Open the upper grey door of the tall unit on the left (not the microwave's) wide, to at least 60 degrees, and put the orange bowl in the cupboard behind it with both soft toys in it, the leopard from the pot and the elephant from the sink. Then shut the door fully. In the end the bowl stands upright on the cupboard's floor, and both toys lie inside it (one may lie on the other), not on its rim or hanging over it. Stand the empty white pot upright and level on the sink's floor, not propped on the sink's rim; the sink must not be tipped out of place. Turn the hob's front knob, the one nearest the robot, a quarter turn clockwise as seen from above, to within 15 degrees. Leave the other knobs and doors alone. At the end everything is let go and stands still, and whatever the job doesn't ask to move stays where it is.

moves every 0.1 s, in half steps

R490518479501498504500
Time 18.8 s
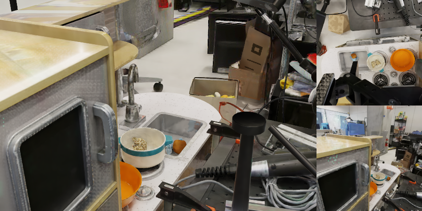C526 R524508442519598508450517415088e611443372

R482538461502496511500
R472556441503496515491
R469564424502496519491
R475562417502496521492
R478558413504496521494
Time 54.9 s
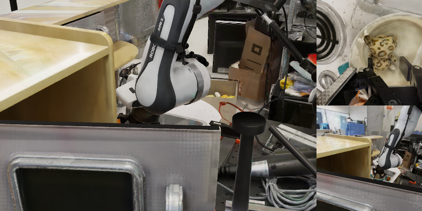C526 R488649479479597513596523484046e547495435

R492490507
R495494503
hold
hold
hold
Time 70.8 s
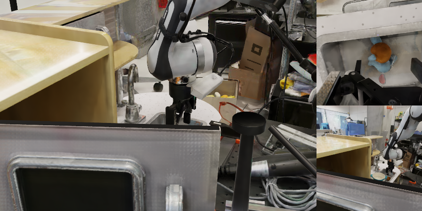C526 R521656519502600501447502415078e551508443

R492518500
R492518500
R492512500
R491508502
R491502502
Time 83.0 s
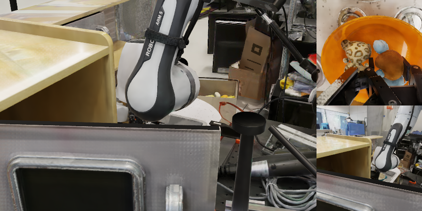C526 R480649440484598488590509457049e546491432

R500506502500500498510
R500504500
hold
hold
hold
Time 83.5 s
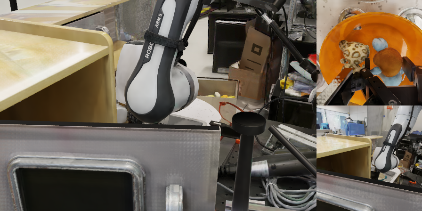C526 R480649440485598488590509458054e545491432

hold
hold
hold
R505468503
R511436506
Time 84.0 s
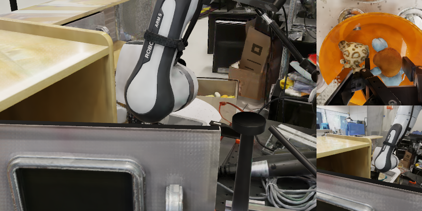C526 R480649440485598488590509457054e546490432

R523396517
R537360526500504498500
R559368539501508496500
R578390547502512492500
R588418549500516492500
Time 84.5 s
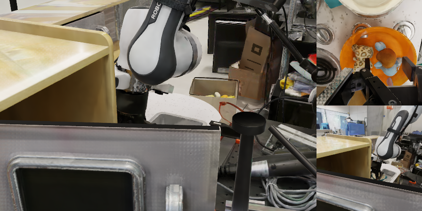C526 R484632450486599490588508453054e555479431

R566450526499512494500
R562468528497512493492
R559476531497514493492
R564478544497518493493
R553478538499516494500
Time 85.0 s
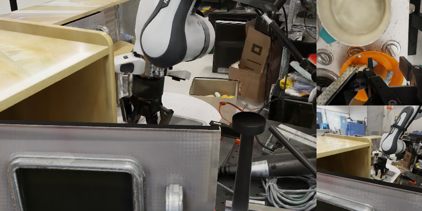C526 R494629460490599491583503445046e561474432

R554480544499516494486
R548482543501516494485
R546484543501516494485
R541484539499514496500
R531484529499510496500
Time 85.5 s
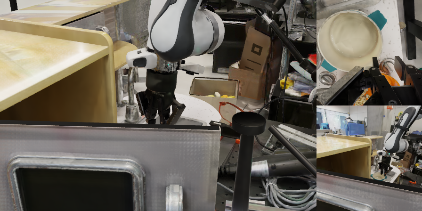C526 R503629469493599492578501438032e564474434

R517494516498508498500
R509502506
R502510498
R501514496
R499520496
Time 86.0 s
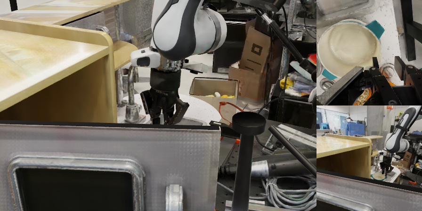C526 R505630471494599492577499436032e565474434

R497522497
R494524501
R491520502
R491516502
R491510502
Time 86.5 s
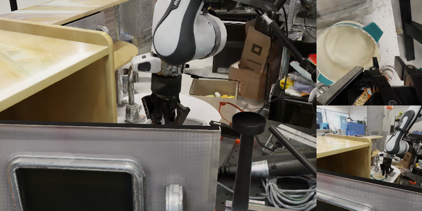C526 R506633471495599491576498436032e564476436

R489504502
R489502502
R491502502
R494502501
R496502499
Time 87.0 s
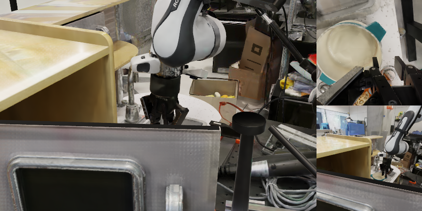C526 R505633471494599492577499436032e564477436

hold
hold
hold
hold
hold
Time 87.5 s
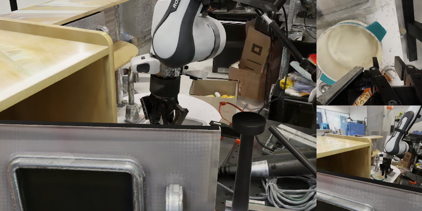C526 R505633471494599492576500435032e563477436

hold
hold
R499520496500502500500
R497536495
R497540495
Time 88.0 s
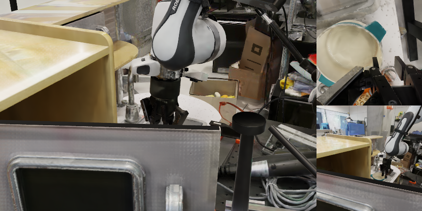C526 R505635470493599492576500435032e562478436

R495544497
R492542500
R491536502500504500500
R493528505
R493524505
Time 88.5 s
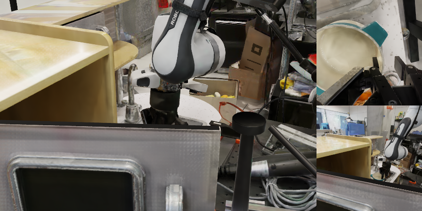C526 R505642469493599492576500435032e560483438

R493522505
R493520503
R493522503
R495520503
R495516503
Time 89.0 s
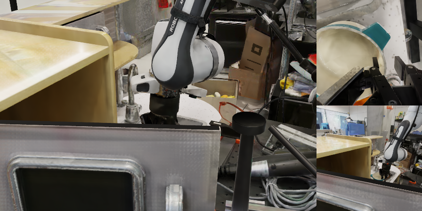C526 R505645469493599492576500435032e559486439

R495510503
R495504503
R495502503
R495500503500504498468
R497502503500502498468
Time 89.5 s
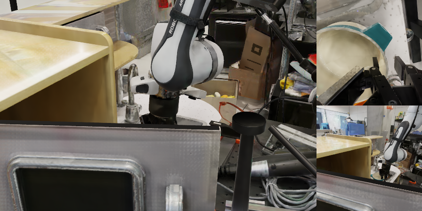C526 R504646469493599492575500434024e558486439

R500502502500500498469
R502502500500500500484
R502502498
R504504499
R504504499
R504504499
R504504499
R504504499
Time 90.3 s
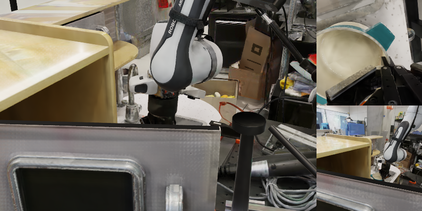C526 R503646470493599492575500433004e558486439

R504504499
R504504499
R505504497
R503504497
R503502497
R503502497
R503502497
R503502497
R503502497
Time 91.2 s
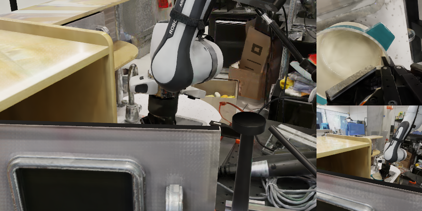C526 R503646470493599492575500433004e558487439

R503502497
R503502497
R503502497
R503502497
R503502497
R504482499498506498496
R504462501498512498496
R507454506500528498496
R510446510500540498496
R512440513500550498496
R511434515500552500496
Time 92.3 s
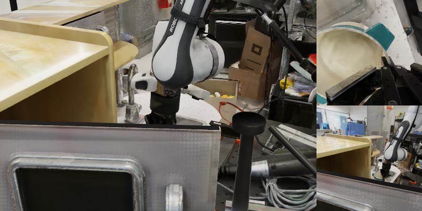C526 R505645471492599492559498420004e559486439

R504430519502554500496
R498430526504554501496
R492438537504554501496
R486444544506554501496
R480452553506552499496
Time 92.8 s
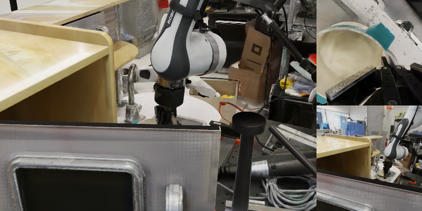C526 R507642477491599494528497404004e559483438

R472456562506552501496
R467460567506552501496
R463464568504554501496
R463470568504554501496
R461476569503554503496
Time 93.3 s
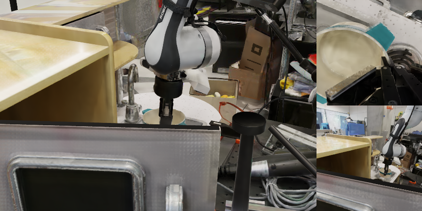C526 R507640487491600499493498400004e556484436

R459480569503552503496
R458480571503552503496
R456480570503552503496
R454478572505554503496
R454476572505554503496
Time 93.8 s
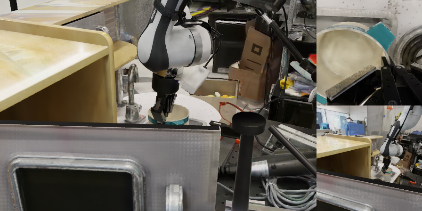C526 R505641499492600502460499409004e552489436

R452476570505552503496
R452474570503552503496
R452474572503552503496
R451494567503548505496
R452516563505542505496
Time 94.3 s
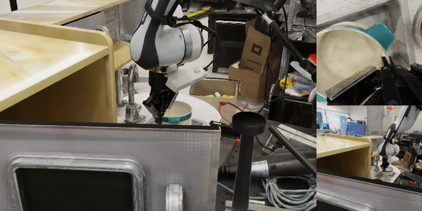C526 R504643509495600505432500427004e547496436

R453542545505528505496
R456560532505516505496
R457554521505506505496
R457544519507502506496
R454530523507502508496
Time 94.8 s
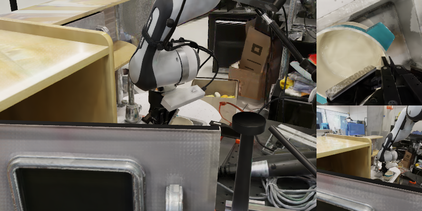C526 R505659511497600505426501433004e545510439

R454516523507502508496
R454506523506502510496
R454494523506502510496
R457488519506502510496
R459484518506502510496
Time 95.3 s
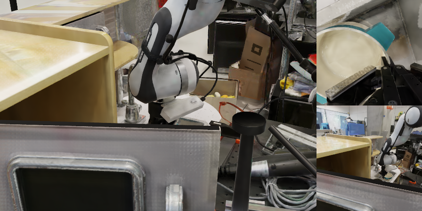C526 R505666511498600505426502433004e544517439

R462482516506502510496
R462484514506502510496
R465486513506502510496
R467490511504502509496
R467490511504502509496
